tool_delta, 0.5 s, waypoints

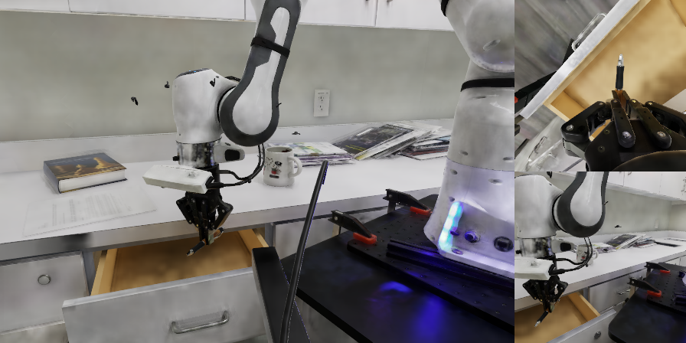R -110 345 644, 2 100 -1, -89 2 45, 11. Camera 334, 0 29 96, 100 0 0

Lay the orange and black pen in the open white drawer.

R507515585498500494489
